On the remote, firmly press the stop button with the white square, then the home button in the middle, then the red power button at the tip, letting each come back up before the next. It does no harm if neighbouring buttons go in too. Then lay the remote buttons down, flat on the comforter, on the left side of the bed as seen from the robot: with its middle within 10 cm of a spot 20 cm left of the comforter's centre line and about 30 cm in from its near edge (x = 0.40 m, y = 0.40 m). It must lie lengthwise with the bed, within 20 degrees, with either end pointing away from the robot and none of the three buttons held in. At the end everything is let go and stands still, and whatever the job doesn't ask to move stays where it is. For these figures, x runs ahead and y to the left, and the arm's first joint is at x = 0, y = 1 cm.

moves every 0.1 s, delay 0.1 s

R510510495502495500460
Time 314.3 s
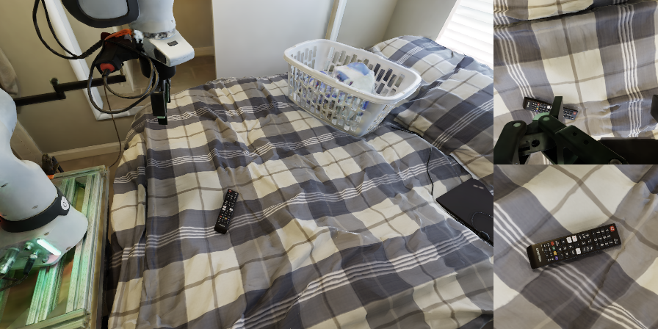C545 R450599390490599507488491599088e355498333

R520520490503490499460
R529528486505487499460
R534534483505485499460
R536536481505483499460
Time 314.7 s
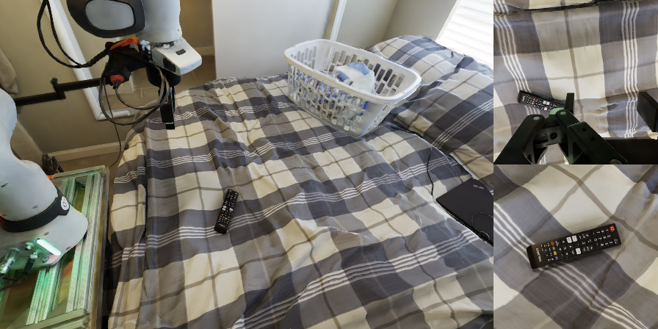C545 R455604388490599511479487597056e360496334

R536536482504483499460
R536536482505482498460
R536536484505481498462
R535533486505482498472
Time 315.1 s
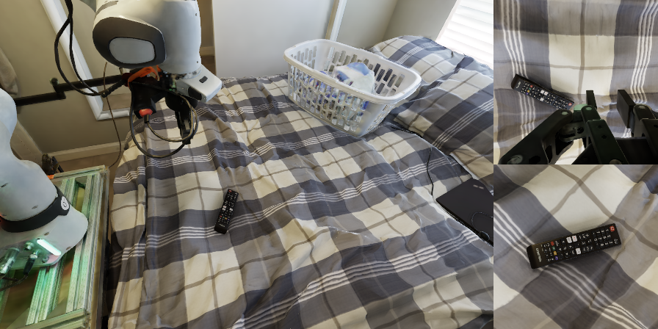C545 R464615382489598514462483591018e372494337

R535533489506482499481
R536534491507481499491
R534531493507483499500
R534534493507482499500
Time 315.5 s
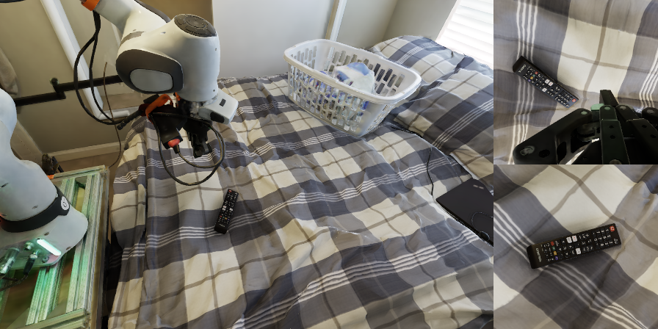C545 R472625377487598516446479582000e385494340

R535535493507482498500
R532532494507484498500
R533534494507483498500
R533537493507481498500
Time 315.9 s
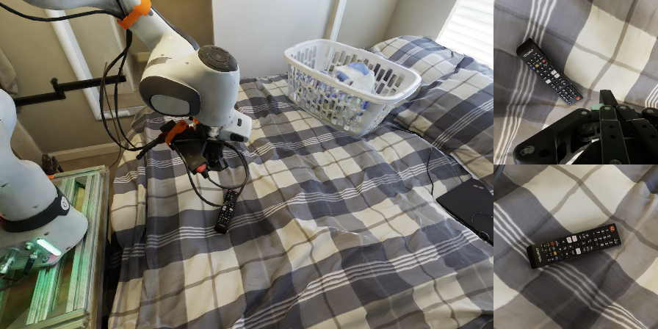C545 R479635374485597519433475570000e398496345

R530532494507484498500
R531535492507483498500
R532538490507482497500
R529532491507484497500
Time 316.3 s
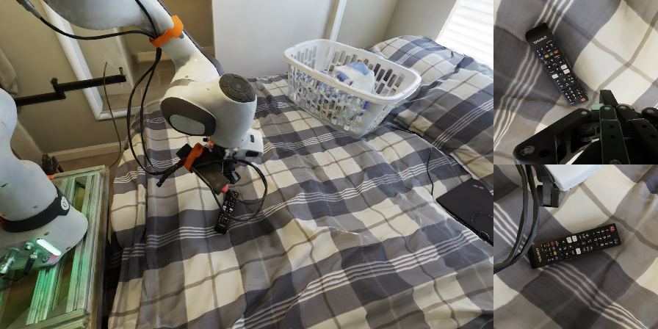C545 R485645372481596522422472555000e411500349

R528534492507484497500
R526532494507484497500
R524530497507485497500
R520522499506489498500
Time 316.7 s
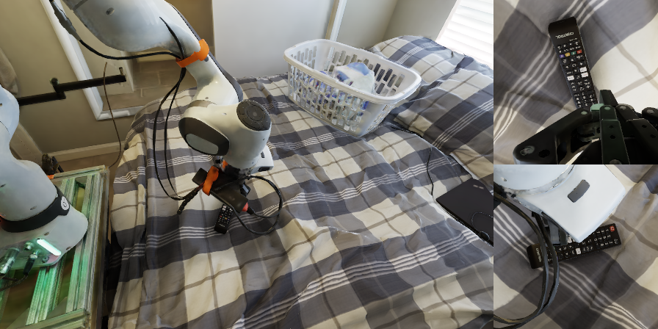C545 R490654368479595524413470541000e421506351

R518519500505491498500
R516516501505492498500
R515513502505492498500
R514511501505493498500
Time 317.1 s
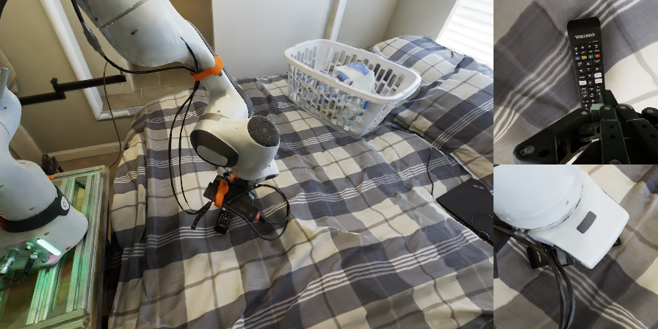C545 R492660367477594524410470532000e427510352

R513510501505494498500
R512509501505495498500
R511508502505496499500
R511508502505496499500
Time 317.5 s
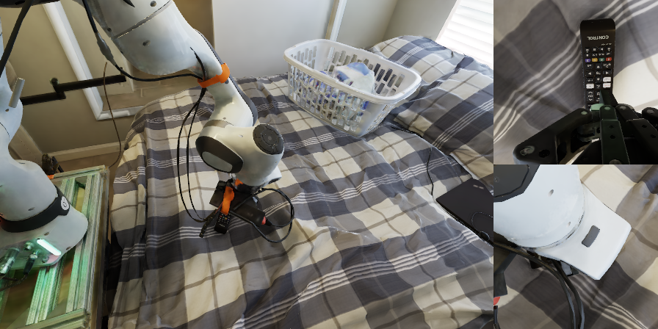C545 R494663367476594524408470526000e431513352

R510506503505496499500
R508503503504497499500
R507500504504499499500
R506498504504500499500
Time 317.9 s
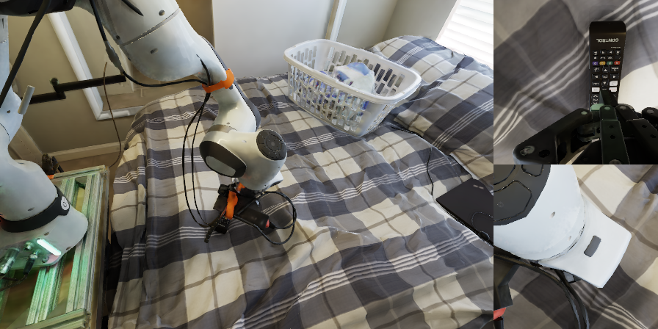C545 R495666366476594524407470523000e433514352

R506497504504500499500
R506497503503500499500
R505497502
R502498502
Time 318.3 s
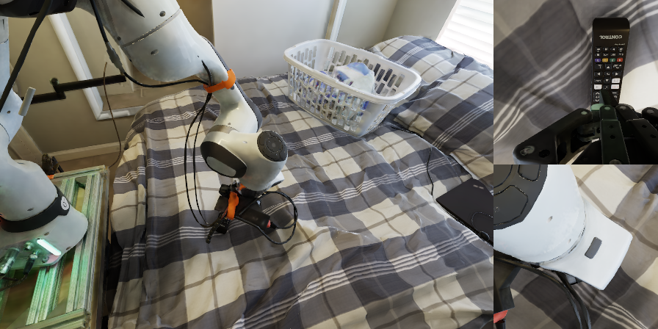C545 R496665367477594526407471522000e433515352

R500499502
R499500502
hold
hold
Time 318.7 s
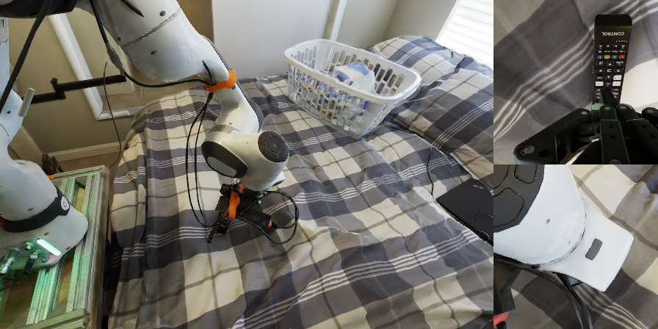C545 R496665367477593527407470522000e433515351

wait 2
R497509493500500501500
R495516488
R495518487500500502500
R495520488
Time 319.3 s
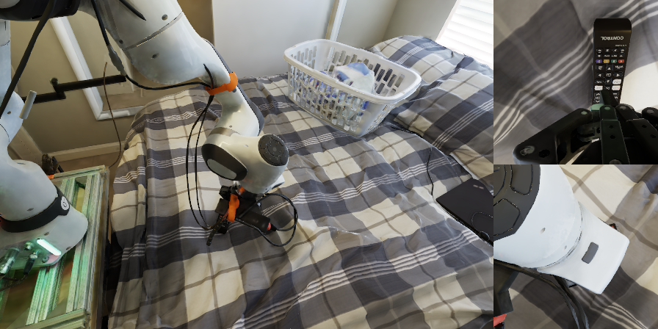C545 R495668365475593527407469522000e435516351

R497519492500500502500
R498517495
R499514497
R499512497
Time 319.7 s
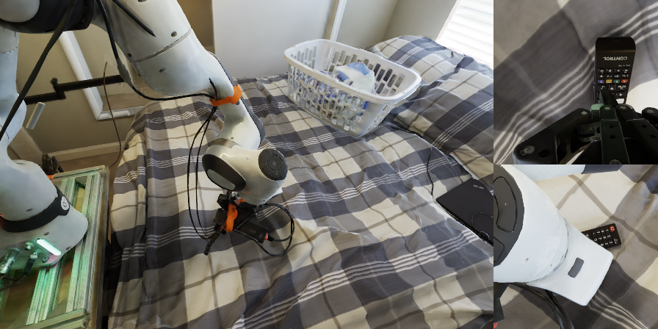C545 R493673363473592528408466521000e438519350

R500509497499500500500
R500509498
R501509498
R500510499
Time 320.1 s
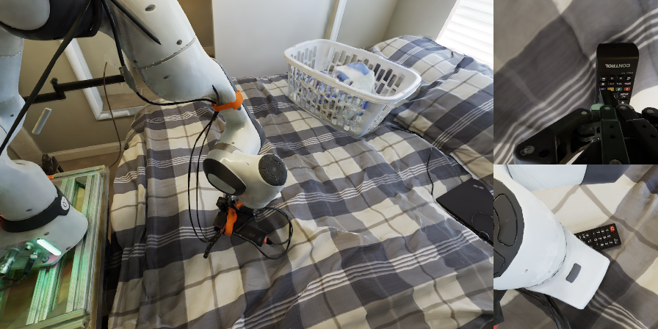C545 R492675363471592528409465521000e439521350

R501508499
R502506498
R503504498
R504502498499500497500
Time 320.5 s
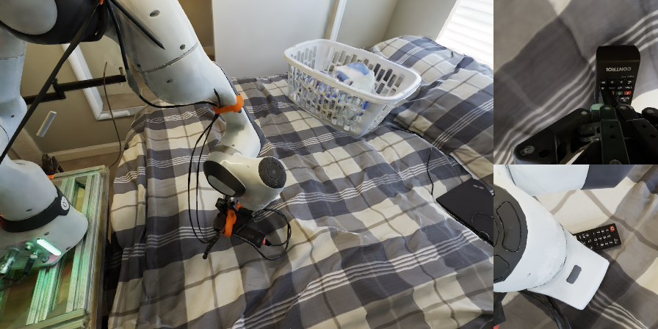C545 R492677363471591528409464521000e440521351

R503502498
R502501498
hold
R498500499
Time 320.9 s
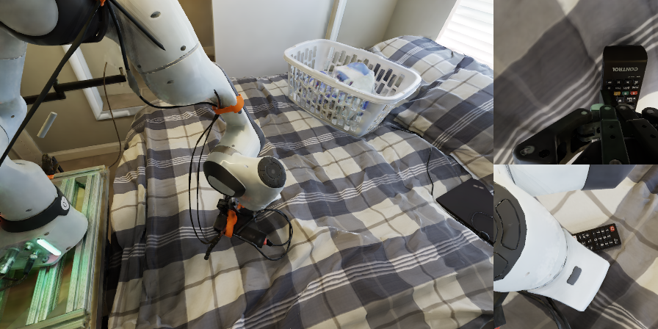C545 R493677363473592527408467521000e440522350

R497500500
R497500500
R497500500
R498499500
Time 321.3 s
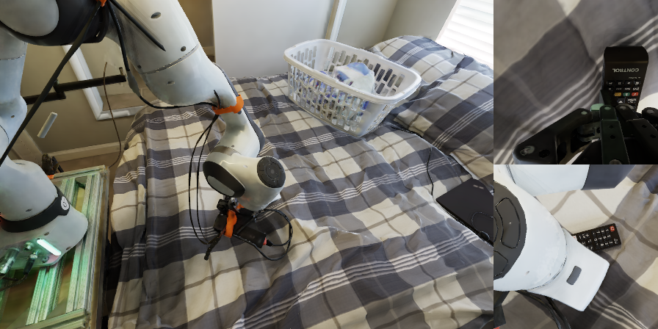C545 R493677363473592527408467521000e440522350

hold
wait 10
R498501500
R497504500
R496510500
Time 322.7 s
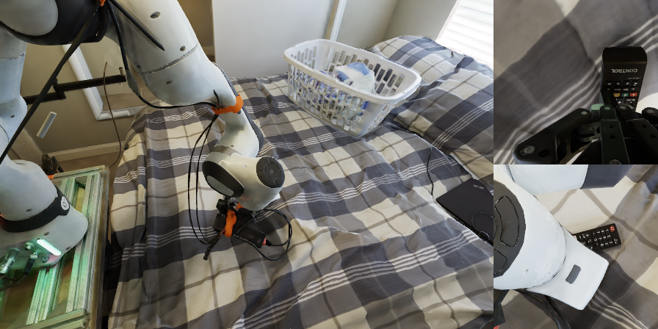C545 R492677363473592527408467521000e440522350

R496513500
R497516500
R498516499
R497519499
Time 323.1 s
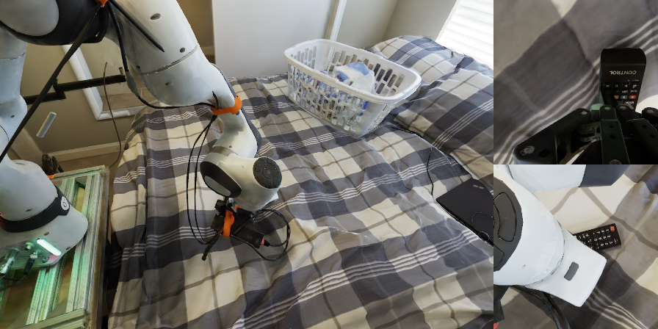C545 R492678363474593527408468522000e440522350

R496521499
R496523499
R495526499
R495525499
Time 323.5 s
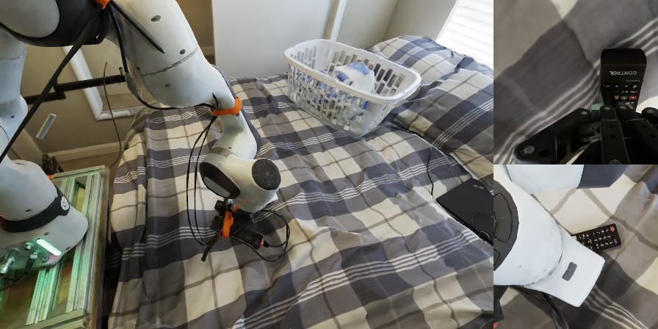C545 R492679363474593528408468522000e440522350

R495525499
R495524499
R495524499
R495524499
R495524499
R495524499
R495524499
R495524499
R500505500
R505487500
R506481507
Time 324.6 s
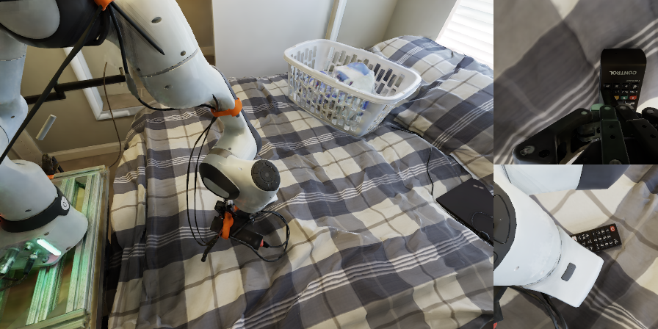C545 R492678363475593528408468522000e440521350

R507477514499500503500
R503480522498500504500
R500486525498500504500
R498493522498499504500
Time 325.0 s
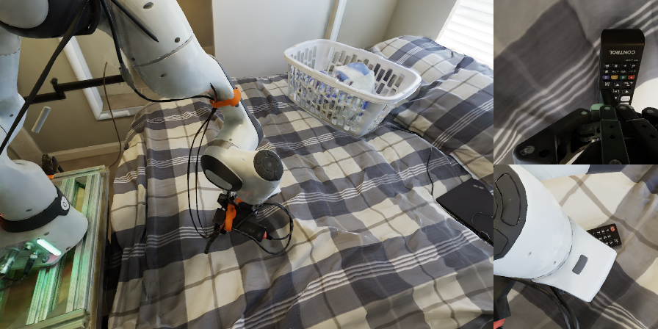C545 R494673368476593529407469522000e438519351

R495500518498499505500
R495504513498500505500
R495506509497500504500
R496508508497500504500
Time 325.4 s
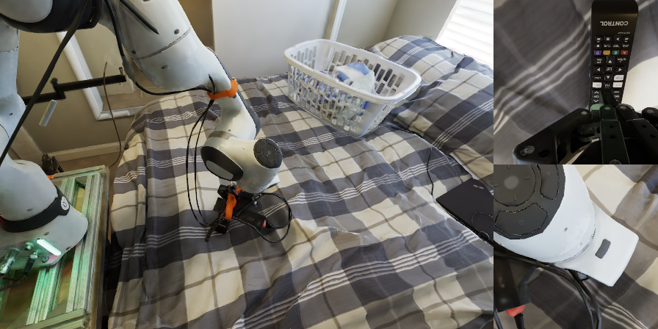C545 R493672374475592529408469521000e437519353

R496509507497500504500
R496512504497500504500
R496514501497500503500
R497516499497500503500
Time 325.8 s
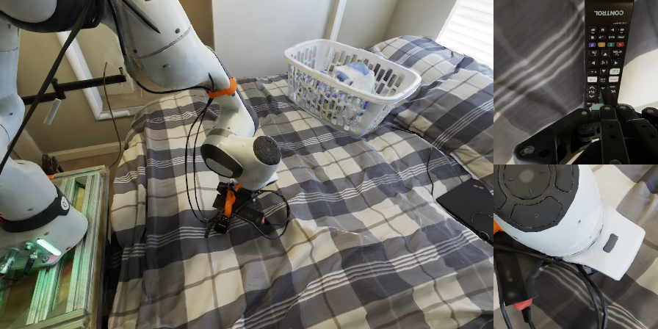C545 R492673376474592529408468521000e437519354

R498514498498500503500
R500512499498500502500
R502510499
R503509499
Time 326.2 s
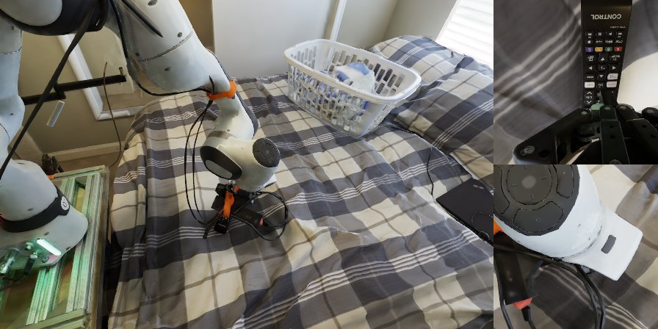C545 R491674376473592528408467521000e438520354

R503509499
R503509499
R503508499
R504507499
R504504499
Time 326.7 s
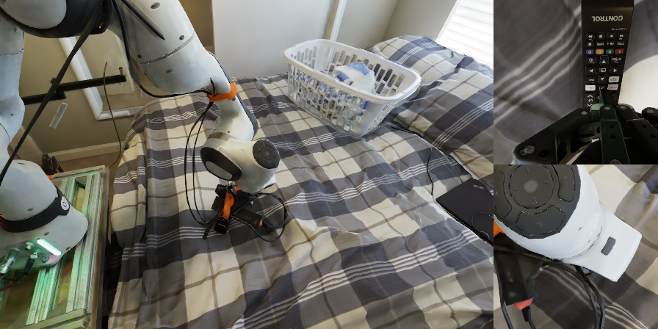C545 R491676376473592528408466522000e438521354

R503502499
hold
hold
R499498500
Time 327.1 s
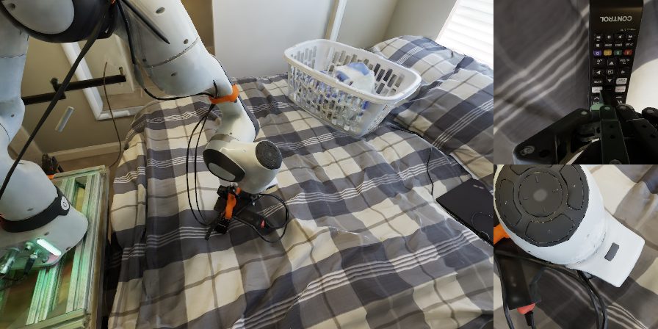C545 R492677375472592527408466522000e439522354

R498498500
R498498500
R498498500
R498498500
R498498500
R498498500
R498498500
R498498500
R498498500
R498498500
R498498500
R498498500
R497500501
R496502501
R495507501
R496511500
R497514500
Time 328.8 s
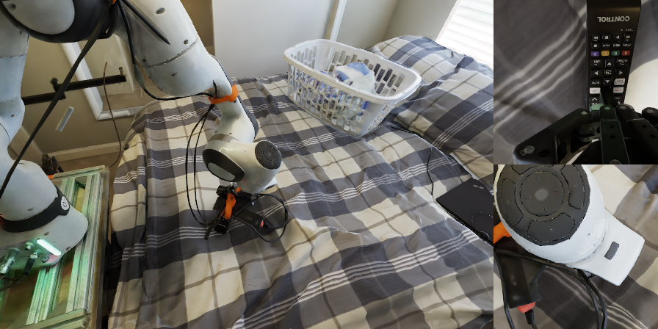C545 R491677376472592527409466522000e439522354

R497516499
R497519499
R497521499
R497523499
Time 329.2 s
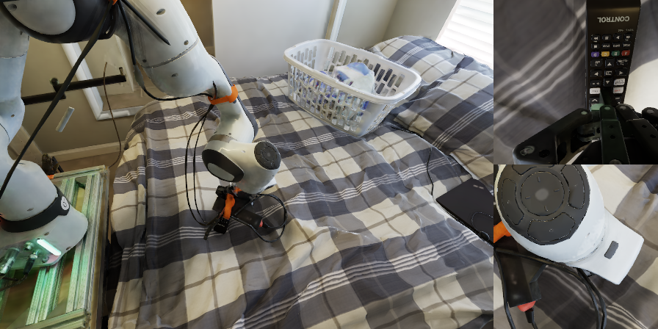C545 R491678376472592527409465522000e440522354

R496526499
R496525499
R496525499
R496525499
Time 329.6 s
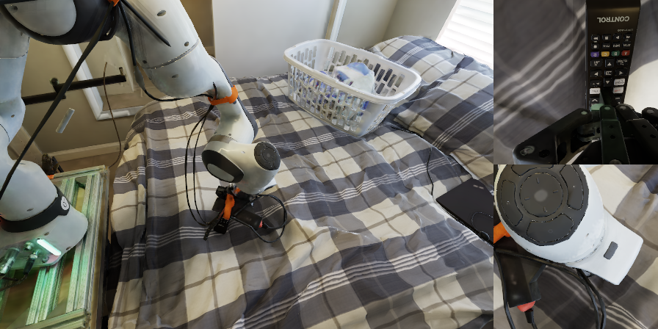C545 R491678376472592527409465522000e440522354

R496525499
R496524499
R496524499
R496524499
R496524499
R496524499
R500507499
R504489500
R506484511498500493500
R508479522496499486500
R506483533495499482500
